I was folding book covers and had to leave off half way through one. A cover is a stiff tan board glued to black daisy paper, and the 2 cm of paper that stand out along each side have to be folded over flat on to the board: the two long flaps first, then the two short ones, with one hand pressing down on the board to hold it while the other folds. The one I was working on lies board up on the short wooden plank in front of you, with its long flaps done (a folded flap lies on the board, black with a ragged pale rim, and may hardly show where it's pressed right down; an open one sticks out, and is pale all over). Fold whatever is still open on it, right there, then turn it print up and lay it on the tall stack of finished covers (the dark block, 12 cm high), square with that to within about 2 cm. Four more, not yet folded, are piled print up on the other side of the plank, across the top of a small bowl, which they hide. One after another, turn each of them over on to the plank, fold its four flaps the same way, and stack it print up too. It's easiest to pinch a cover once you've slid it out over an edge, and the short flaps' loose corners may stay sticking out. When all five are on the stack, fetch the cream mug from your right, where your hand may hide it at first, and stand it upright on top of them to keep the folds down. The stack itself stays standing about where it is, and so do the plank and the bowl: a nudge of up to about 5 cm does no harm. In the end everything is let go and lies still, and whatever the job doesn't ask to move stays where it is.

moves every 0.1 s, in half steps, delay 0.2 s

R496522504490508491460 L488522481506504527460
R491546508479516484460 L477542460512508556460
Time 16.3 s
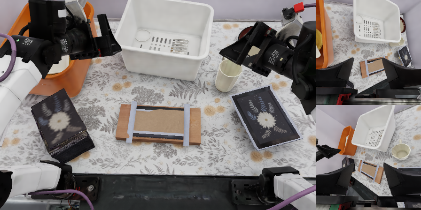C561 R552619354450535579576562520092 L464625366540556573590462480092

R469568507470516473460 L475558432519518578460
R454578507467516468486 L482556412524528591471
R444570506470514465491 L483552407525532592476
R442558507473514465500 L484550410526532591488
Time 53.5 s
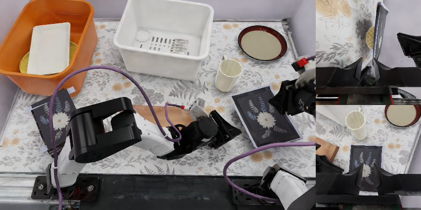C561 R597656341473557578595502531032 L566674322577539550538408511035

R512550495499500501500 L508512512
R500548494495500503500 L501514511
R495540493493500505500 L498512509
R492538491492500506500 L498510509
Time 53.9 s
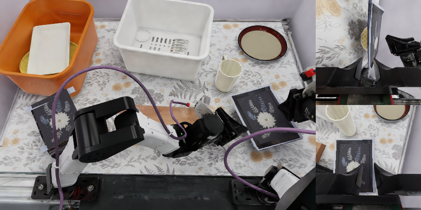C561 R602663340477556580596500528032 L569673322578538550537408511035

R494530492492500506500 L498510509
R494524492492500506500 L498510509
R495518493493500505500 L497508506
R494518492493500505500 L497504506
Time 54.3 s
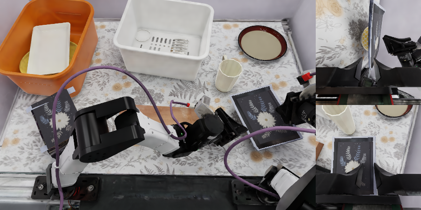C561 R602666340477556580596500528032 L569674322577538550538408511035

R495518490492500506500 L499500504
R495518490492500506500 L500498506
R495516490492500506500 L500498506
R494512492493500505500 L499498504
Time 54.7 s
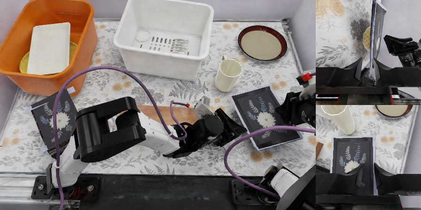C561 R602666340477556579596500528032 L569675322577539550539408512035

R495508493 L497502503
R495506493
R497504495
R498502496
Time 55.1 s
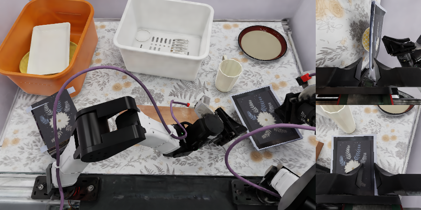C561 R602667340476557578596502528032 L569674323577539551538408512035

hold
hold
hold
R503498503
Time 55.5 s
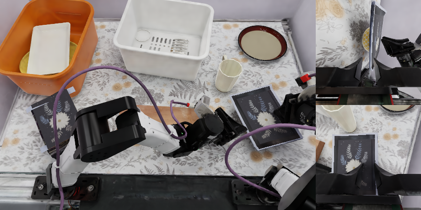C561 R601668339475558578596504527032 L569674323577539551538408512035

R503498503
R503498503
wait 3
R502500504503498497534
R502504507505498497534
R500510506504498498524
R500514503501498501500
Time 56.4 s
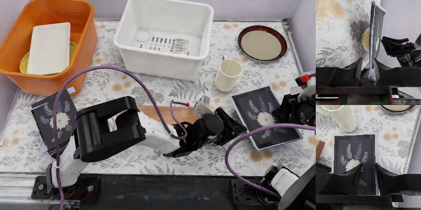C561 R601668339475558578596503528064 L569674323577539551538408512035

R499512501
R499506501
hold
hold
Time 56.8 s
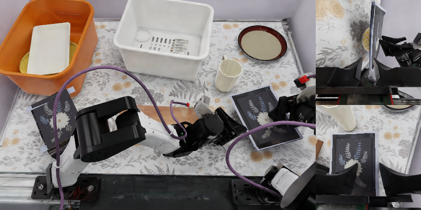C561 R601670339475559577596504528065 L569674323577539551538408512035

hold
R497498503503500500495
R496498502503500500495
R491500498501498501490
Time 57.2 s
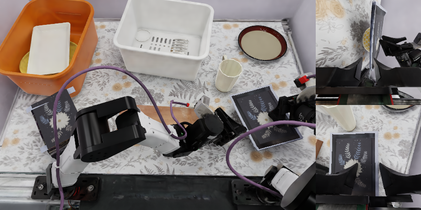C561 R601670339475558577596504528065 L568675323577539551538408512035

R487502494499496504490
R483502492499492504490
R477502490500488506490
R471502487500484506490
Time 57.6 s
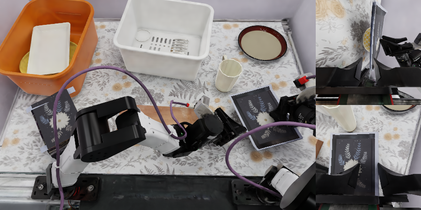C561 R601670339475557578596503529051 L568675323577539551538408512035

R465502485499482507490
R464504484498482509490
R461504484498482511490
R464502484496484510490
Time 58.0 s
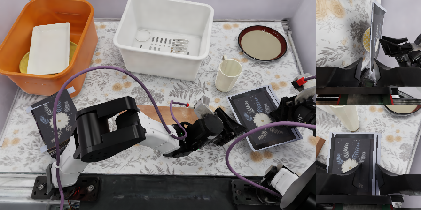C561 R599670339470556577594502535038 L568675323577539551538408512035

R465502485495488512493
R471502487496490510500
R474502490498492509500
R482500490499494507500
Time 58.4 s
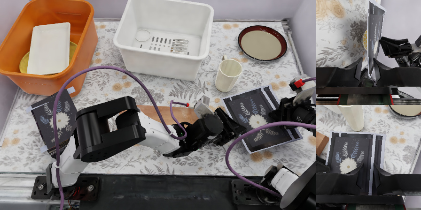C561 R596670338465555576592503539028 L568675323577539551538408512035

R490498491499496507500
R487490488496498507500
R484484485493498510500
R488464492497498506500
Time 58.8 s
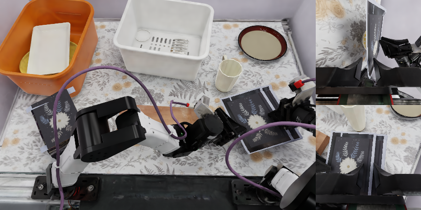C561 R596670338464554576591504541028 L568675323577539551538408512035

R496444502501498501500
R500446506
R502456507
R496476502
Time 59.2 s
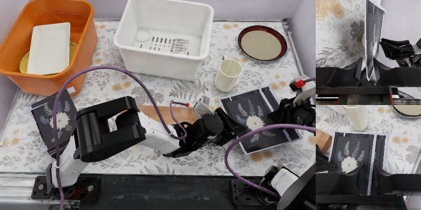C561 R596666337464554576591504541028 L568675323577539551538408512035

R494484500
R496482502
R496482502
R497482503
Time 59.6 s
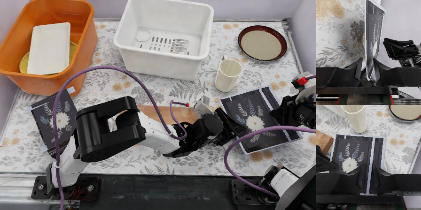C561 R595665337464555576591504541028 L568675323577539551538408512035

R497486503
R497492500
hold
hold
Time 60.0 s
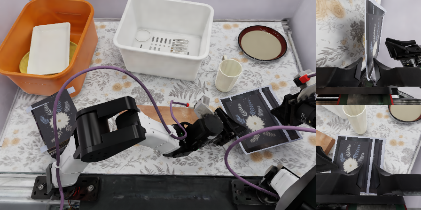C561 R595663337463554576591505541028 L568675323577539551538408512035

hold
hold
hold
R513506488476512497512 L504500501500500500494
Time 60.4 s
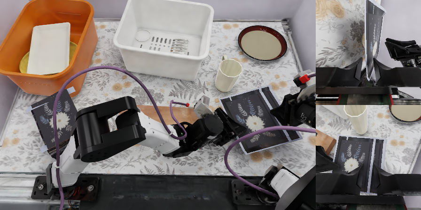C561 R595663337463554575591505541028 L568675323577539551538408512035

R525512474452526494512 L506500503500500503494
R541500472436536488509 L509486502500500500487
R549496469428540484500 L510468504503500497487
R553488467428542481500 L510462504503500497487
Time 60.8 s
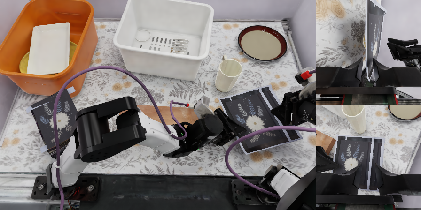C561 R597660337468562571593506536039 L568675323577539551539409512028

R556482467431542476500 L510458504503500497488
R552478472436540475500 L509454502501500499490
R548476476443536476500 L509452502501500499491
R542480489456528480500 L506450503501500501493
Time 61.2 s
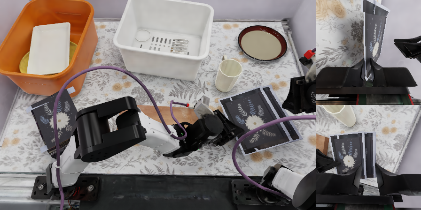C561 R604653338484581556597504522039 L568675323577539551538408512010

R533482502469520483500 L504454501499500504494
R523496499478514488500 L503450503499500507495
R515504492484512491500 L502444504499498507495
R512512487487512494500 L509418492501500501495
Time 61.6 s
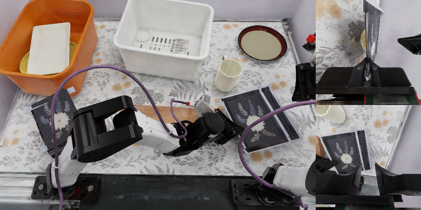C561 R608648340493589546599499515039 L569672323576540551539409512007

R511512488490510493500 L515396484501500496504
R511510491491508495500 L515410484
R509510492491508495500 L511430488501500496504
R508510494493506496500 L509450490
